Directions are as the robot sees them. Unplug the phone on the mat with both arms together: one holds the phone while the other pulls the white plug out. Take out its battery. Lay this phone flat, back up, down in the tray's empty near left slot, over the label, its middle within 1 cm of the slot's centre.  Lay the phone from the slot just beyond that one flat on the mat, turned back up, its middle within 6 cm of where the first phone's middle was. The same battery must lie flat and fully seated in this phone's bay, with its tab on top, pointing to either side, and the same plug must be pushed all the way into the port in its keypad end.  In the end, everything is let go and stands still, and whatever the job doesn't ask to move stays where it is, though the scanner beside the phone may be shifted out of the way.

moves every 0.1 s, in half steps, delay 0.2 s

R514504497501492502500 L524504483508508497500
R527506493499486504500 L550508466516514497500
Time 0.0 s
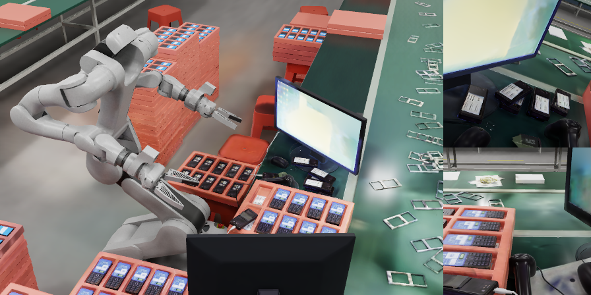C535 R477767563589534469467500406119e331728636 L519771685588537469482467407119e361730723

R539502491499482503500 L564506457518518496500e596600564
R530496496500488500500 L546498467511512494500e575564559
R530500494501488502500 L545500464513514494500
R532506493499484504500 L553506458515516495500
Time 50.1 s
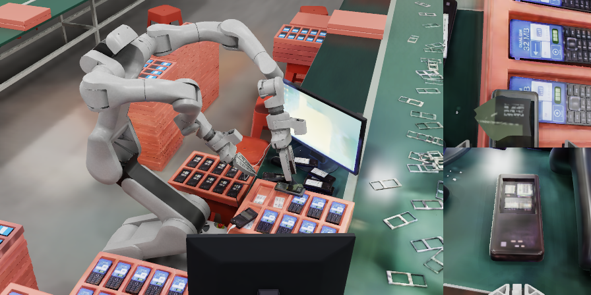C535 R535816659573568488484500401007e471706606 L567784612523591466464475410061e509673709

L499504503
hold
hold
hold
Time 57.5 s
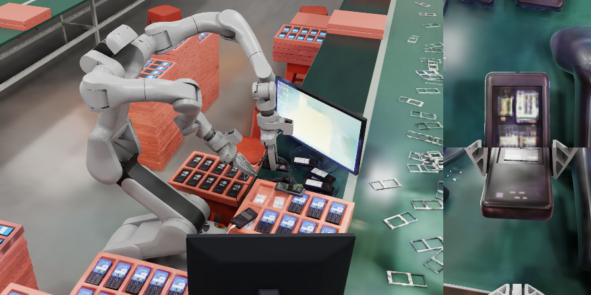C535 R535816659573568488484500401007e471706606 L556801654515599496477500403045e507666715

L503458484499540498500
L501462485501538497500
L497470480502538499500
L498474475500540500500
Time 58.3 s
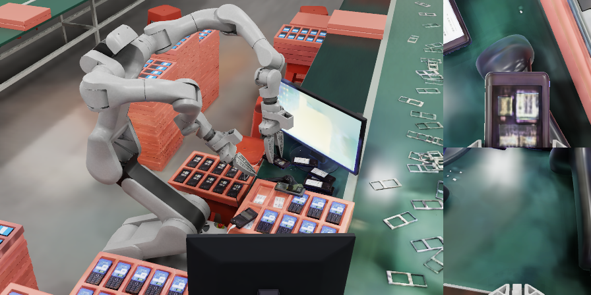C535 R535816659573568488484500401007e471706606 L555788645512598487428500430045e506660711

L484502465501538502500
L483504463503538501500
L482504460502538499500
L482504460500538500500
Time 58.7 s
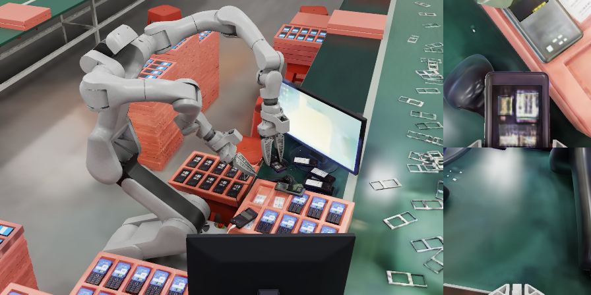C535 R535816659573568488484500401007e471706606 L552787638508598485412500452045e506660707

L483504455500540500500
L482504453500540500500
L484502453500540500500
L490500453499540498500
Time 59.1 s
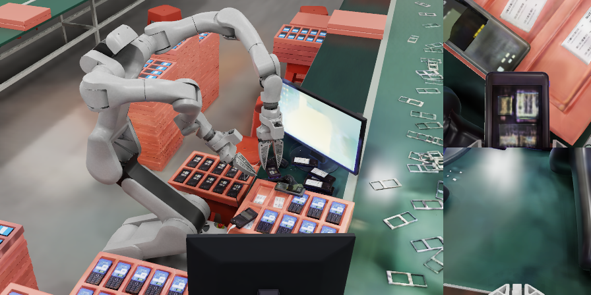C535 R535816659573568488484500401007e471706606 L548788631504599484403500478045e505659700

L490500453499540498500
L488500453497540499500
L489500455497536499500
L491498463500530500500
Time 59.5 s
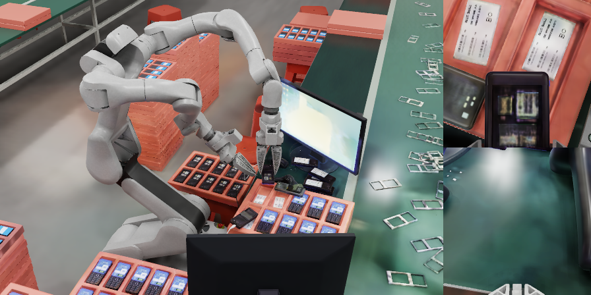C535 R535816659573568488484500401007e471706606 L545788623499599484400500505045e504659692

L494500470500526500500
L498502482499516498500e501510491
L495504487500512500500e503510497
L492504490501512502500
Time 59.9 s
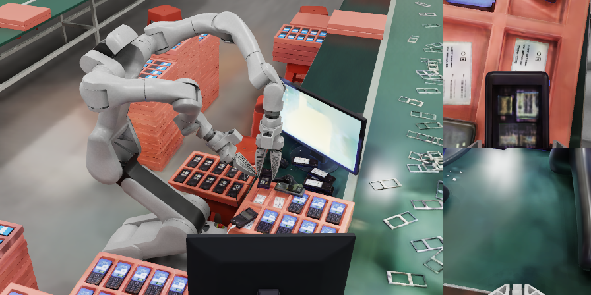C535 R535816659573568488484500401007e471706606 L544788616496599483403500524045e503660687

L495504487500512500500
L498502488499512498500
L497504491500512500500
L497504491500510500500
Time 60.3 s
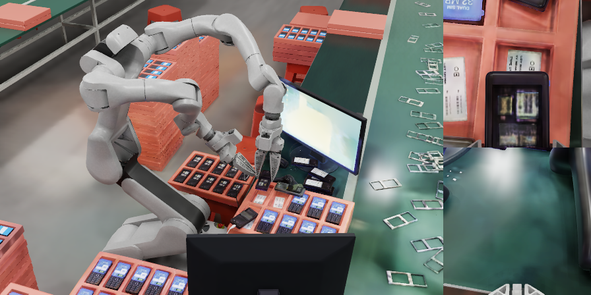C535 R535816659573568488484500401007e471706606 L542788614495599484405500531045e503661685

L499504490502510499500
L498502494502508499500
L499502498
L501504502
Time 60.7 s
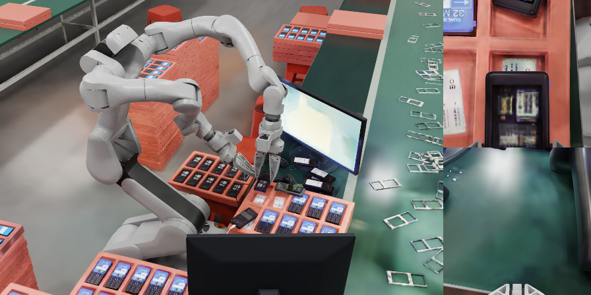C535 R535816659573568488484500401007e471706606 L542788612494599484407500537045e503662684

L501504504
L501502502
L501502502
hold
L496516489
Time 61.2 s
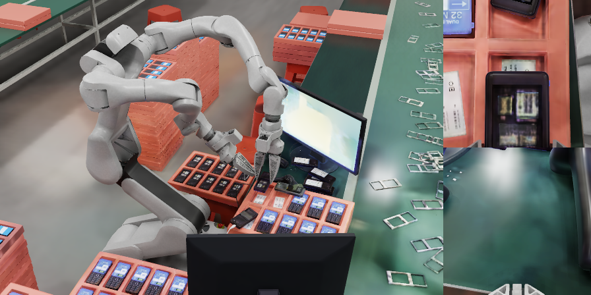C535 R535816659573568488484500401007e471706606 L542788612494599485408500538045e503662683

L492528475
L490532476
L492530484
L497528491
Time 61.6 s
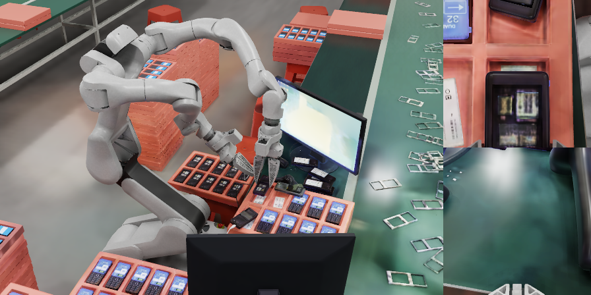C535 R535816659573568488484500401007e471706606 L541792610494599485408500539045e503664681

L498524494
L501514496500500500514
L501504497499502498514
L501500497499500498510
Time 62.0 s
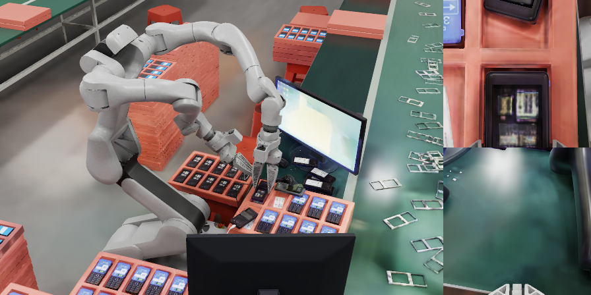C535 R535816659573568488484500401007e471706606 L540797608493599485408500538046e503668679

hold
hold
hold
L501482502
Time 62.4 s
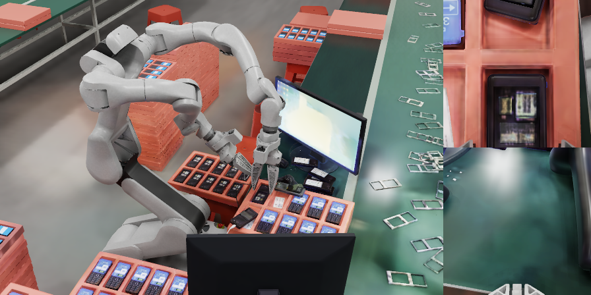C535 R535816659573568488484500401007e471706606 L540798608494599485408500539057e503668679

L501466502
L506438519498500501507
L512420536499500503507
L511444526500500500505
L506478506e504494518
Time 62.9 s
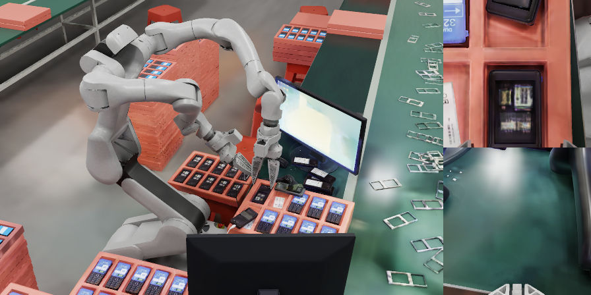C535 R535816659573568488484500401007e471706606 L541790611494599485408500539061e503664681

Le506506511
L498506507
L498506505
L499504503
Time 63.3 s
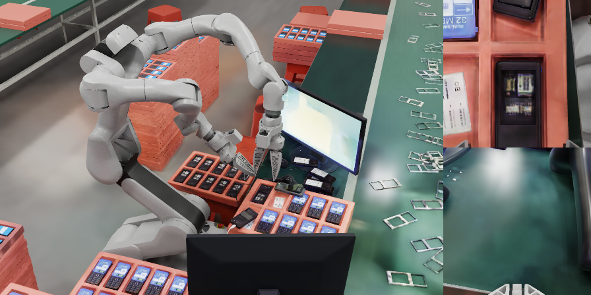C535 R535816659573568488484500401007e471706606 L542784612494599484408501539063e503660685

hold
hold
hold
hold
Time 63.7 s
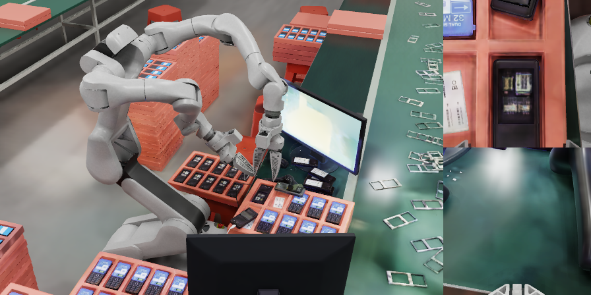C535 R535816659573568488484500401007e471706606 L542785613494599485408500539063e503660686

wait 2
L506500500498484501500
L513500500498466501500
L515504501501460502500
L516504503503460501500
L517504500500460500500
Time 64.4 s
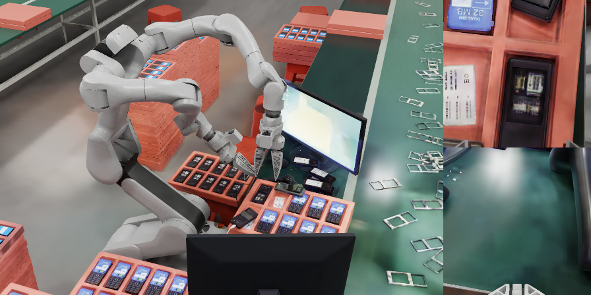C535 R535816659573568488484500401007e471706606 L544785612496599483403500525063e503661686

L516506503500460500500
L516506505500458500500
L516506505501458502500
L515508507503460501500
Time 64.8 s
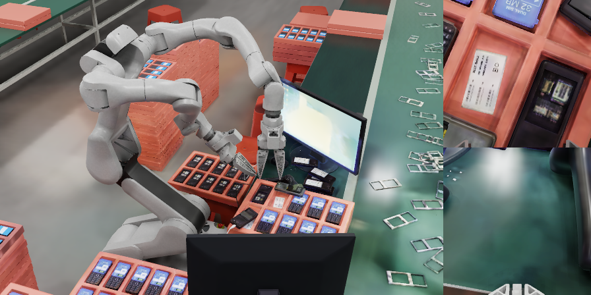C535 R535816659573568488484500401007e471706606 L547785611501598483400501497063e504663685

L515508506503460501500
L512508504501460502500
L515510506501460502500
L515510506501460502500e495510480
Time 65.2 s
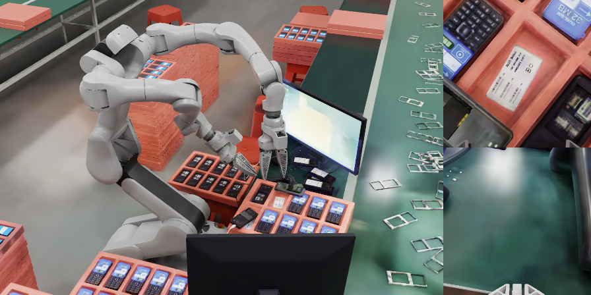C535 R535816659573568488484500401007e471706606 L551785611506598484405500469063e505667684

L514508504501460502500e492504477
L528494495499460496500
L528496497501460496500
L523504500501460497500
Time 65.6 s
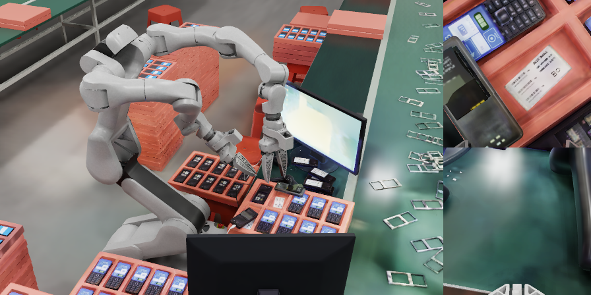C535 R535816659573568488484500401007e471706606 L553786612508599486417499444063e505670682

L523504499499458498500
L516502499500474500500
L517502500500478500500e494498487
L510502499500476500500
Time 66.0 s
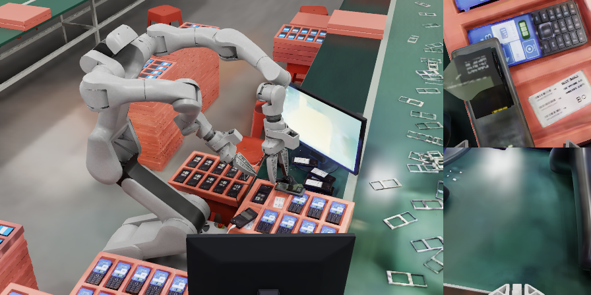C535 R535816659573568488484500401007e471706606 L557787612513599489435500424063e504672680

L520494495499474496500
L516496497499474498500
L515500501499474498500
L515502501499474498500
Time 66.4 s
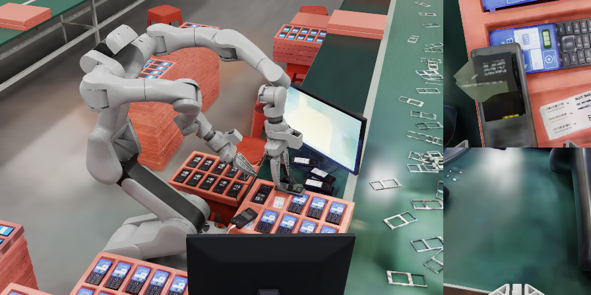C535 R535816659573568488484500401007e471706606 L559787612514599492448500415063e504672678

L509502501500482500500
L504502501500492500500
hold
hold
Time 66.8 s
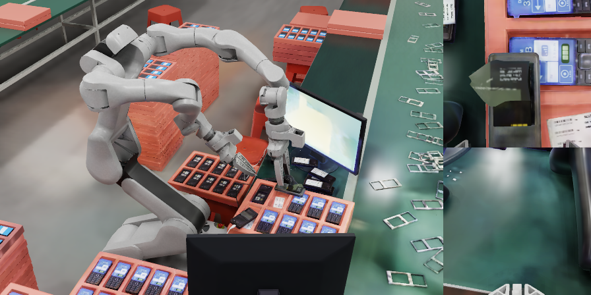C535 R535816659573568488484500401007e471706606 L561787612516599493460500408063e504673678

hold
L516524497
L531544492
L520536495
L499532496
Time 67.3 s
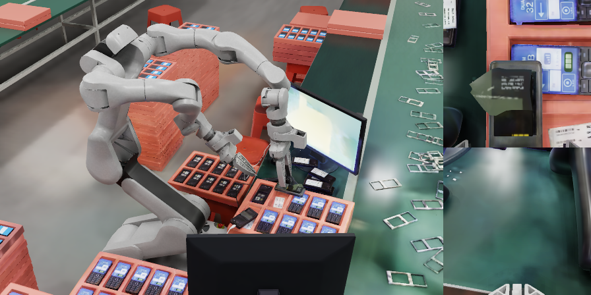C535 R535816659573568488484500401007e471706606 L564789611516598493461500408063e503675676

L499534498
L501530502
L498518501
L499508503501500502494
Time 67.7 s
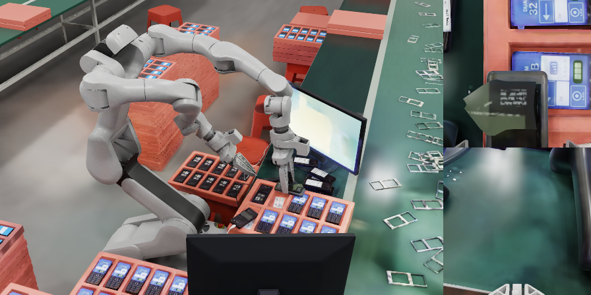C535 R535816659573568488484500401007e471706606 L565796610516598493461500408063e500681668

L501504502501500502494
L499502503500500500488e503504503
L498502501502500499488e508498512
L502504506502500499488e503500503
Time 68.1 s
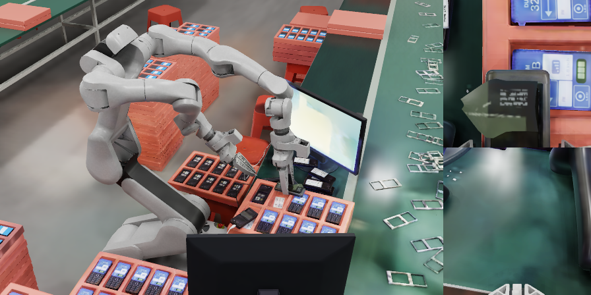C535 R535816659573568488484500401007e471706606 L565797610515599493461500408055e499683666

L501502504500500500488
L501502504500500500494
L501500504500500500488e500498500
L501500502502500499494
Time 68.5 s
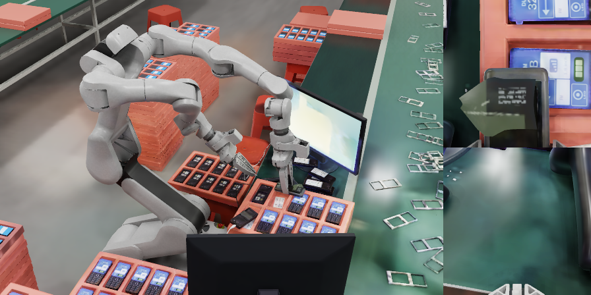C535 R535816659573568488484500401007e471706606 L565797610515599493461500408045e500683667

L501500502502500499494
L501466502502500499494e511480520
L501430504500500500504e515460533
L500454506
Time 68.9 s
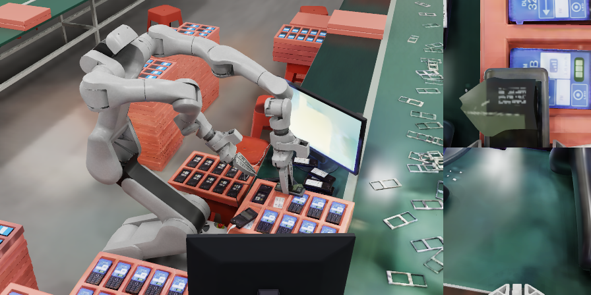C535 R535816659573568488484500401007e471706606 L565796610515599493461500408045e499683666

L508474499
L503492497
L501496497
L503496497
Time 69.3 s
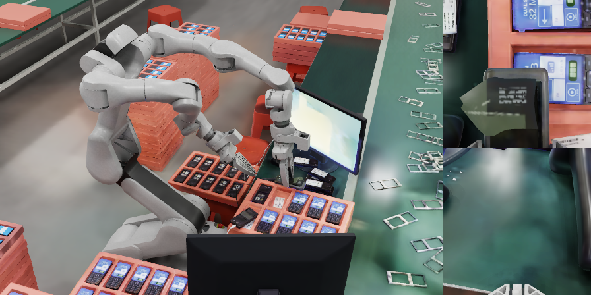C535 R535816659573568488484500401007e471706606 L565789611515599494461500408045e501679670

L501496497
hold
hold
hold
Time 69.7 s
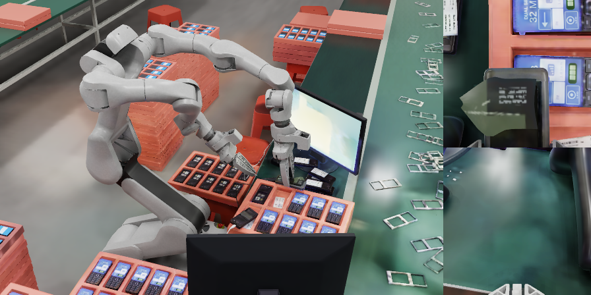C535 R535816659573568488484500401007e471706606 L565789611515599494461500408045e501679671

hold
L495500529500494500500
L490504558500490500500
L495504578500488500500
L496502582500486500500
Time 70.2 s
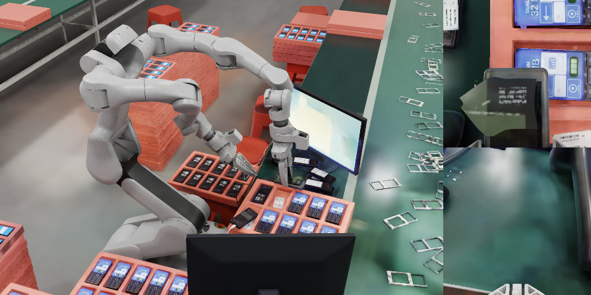C535 R535816659573568488484500401007e471706606 L564789613515599494463500407045e504677676

L492504581500486500500e511468581
L491504577500488500500e502464569
L496494569500488500500
L495498572500488500500
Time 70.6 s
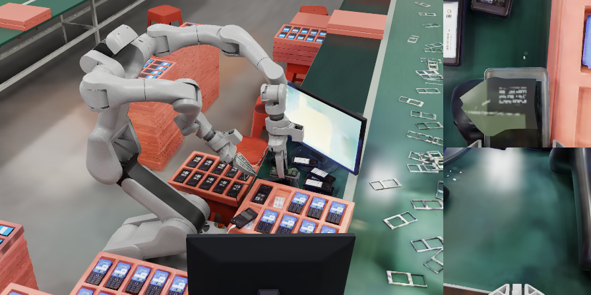C535 R535816659573568488484500401007e471706606 L562791629515599496471500404045e509673696

L492506575500488500500
L492522570500490500500
L493538566500490500500e495490540
L490542558500492500500e495490529
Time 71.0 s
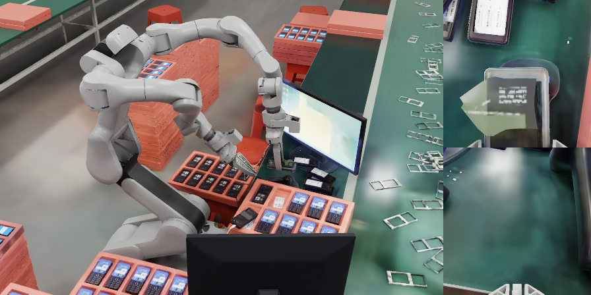C535 R535816659573568488484500401007e471706606 L560792642515599497478500402045e509669708

L496542533
L498558520
L491568518
L490550514
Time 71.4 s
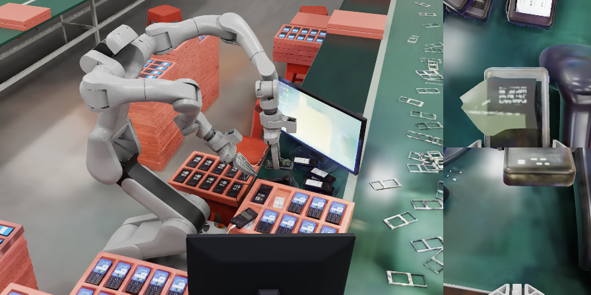C535 R535816659573568488484500401007e471706606 L559800651516599497483500402045e508670714

L491540510
L494538506e504510488
L494538506e504510486
L501526502
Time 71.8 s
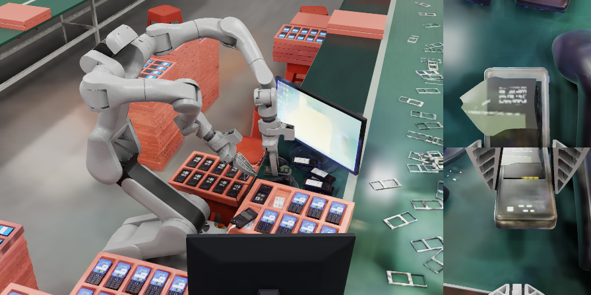C535 R535816659573568488484500401007e471706606 L557809653515599497483500401045e509674714

L501520504
L498520507
L499518504
L499518504
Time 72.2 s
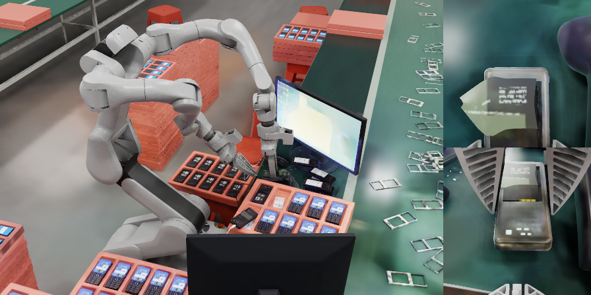C535 R535816659573568488484500401007e471706606 L556814653515599497483500401045e510675712

L499516504
L499516504
L499516504
L501514504
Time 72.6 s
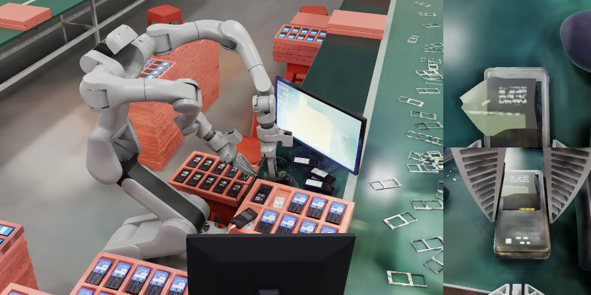C535 R535816659573568488484500401007e471706606 L556816653515599497483500402045e510677712

L501508504
L501506504
L501504504
L501504504
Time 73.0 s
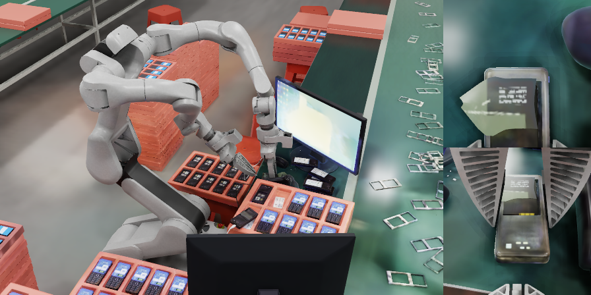C535 R535816659573568488484500401007e471706605 L556818653515599497483500401045e510678712

L501504504
L501504504
L501504504
L501504504
L501504504
L501504504
L501504504
L501504504
L501504504
R511500496 L501504504
R521500493 L501504504
R517500494 L501504504
R515500495 L501504504
R516500497 L501504504
R516500497 L501504504
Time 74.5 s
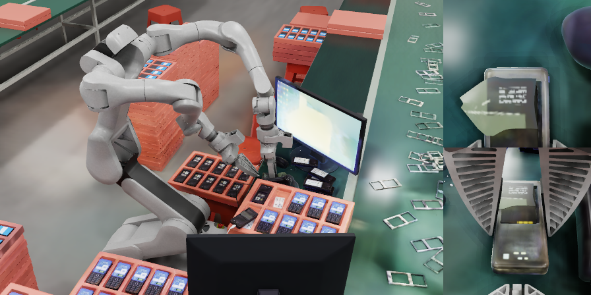C535 R538816658573568488484499401007e471706605 L556818653515599497483500402045e510678712

R508500499 L501504504
R508500499 L501504504
R510500499 L501504504
R512500498 L501504504
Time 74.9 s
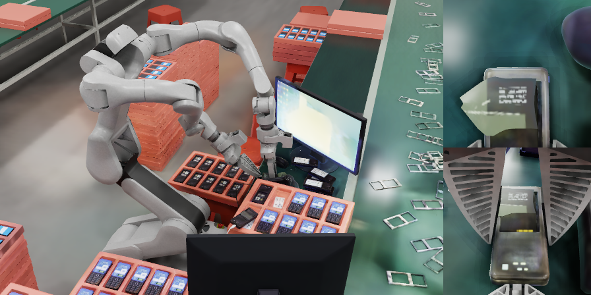C535 R540816658573568488484499401007e471706604 L556818653515599497483500402045e510678712

R512500498 L501504504
R508500499 L501504504
R506500498 L501504504
R506500498 L501504504
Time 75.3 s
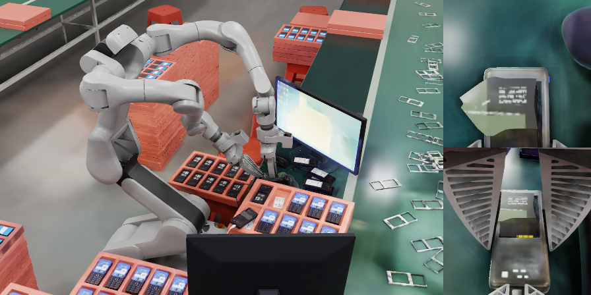C535 R542816657573568488484499401007e471706604 L556818654515599497483500402045e510678712

R506500498 L499504504
R504500499 L499504504
R504500499 L499504504
R504500499 L499504503
R504500499 L499504503
R504500499 L499504504
R504500499 L499504504
R504500499 L499504503
R504500499 L499504503
R504500499 L499504504
R504500499 L499504504
R504500499 L499504503500498500520
R504500499 L499504503500498500520
L497502503501500502514
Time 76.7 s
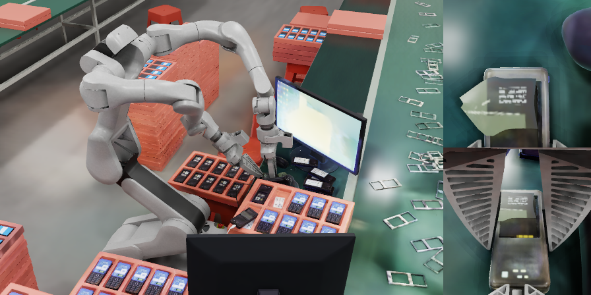C535 R542816657573568488484499401007e471706603 L556818654515599497483500401047e510678711

hold
hold
hold
hold
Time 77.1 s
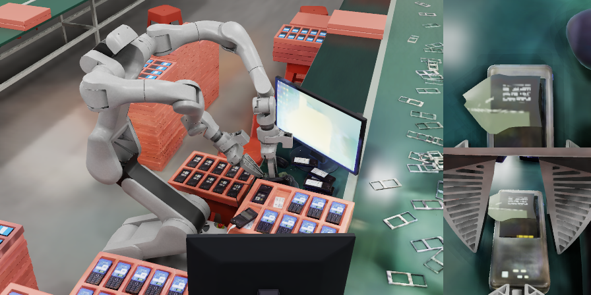C535 R542816657573568488484500401007e471706603 L557818654515599497483500401063e510678711

R500500500500500500520
R500500500500500500520
R500500500500500500514
hold
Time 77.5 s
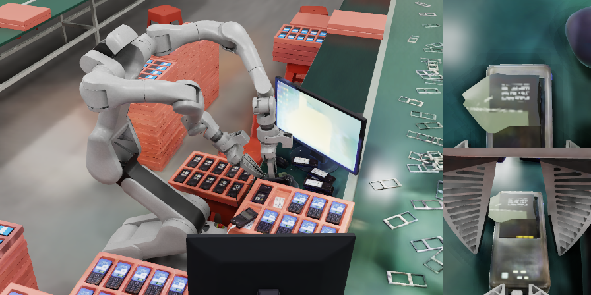C535 R543816657573568488484500401018e471706603 L556818654515599497483500401063e510678711

hold
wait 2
R496486501 L500484500
R494472500 L500468500
R480456503 L494442500
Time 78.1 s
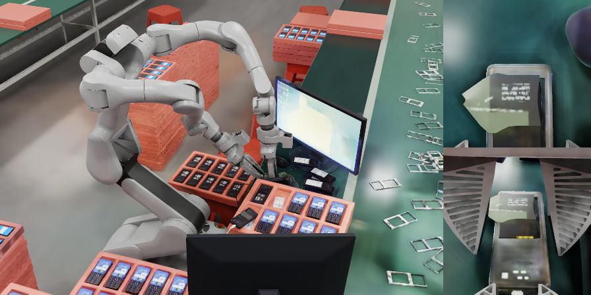C535 R542816657573568488484500401025e471706603 L556818654515599497483500401063e510677712

R467450503 L485424499
R448446509 L481408500
R439444513 L481400500
R462462511 L491436499
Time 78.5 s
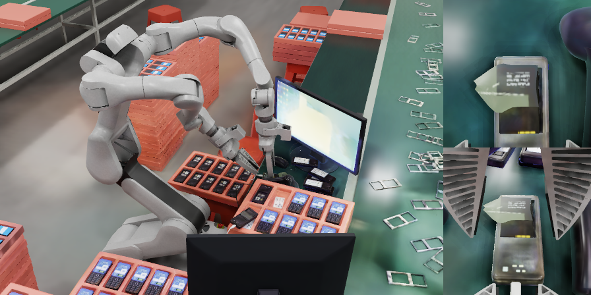C535 R536809658572568488484499401025e472700604 L553807655514599498483500401063e508672716

R491480505 L501474497
R501494502 L502494499
R501496502
R501496502
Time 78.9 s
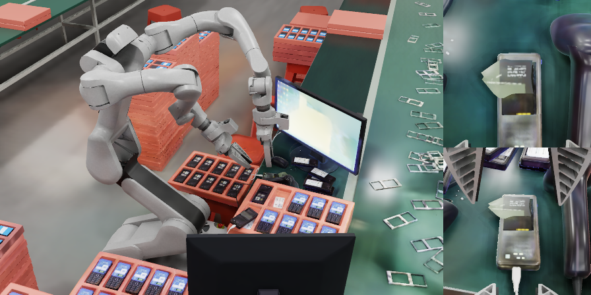C535 R530804659572568488484500401025e473694606 L551797655514599497483500401063e506666720

R501496502
hold
hold
hold
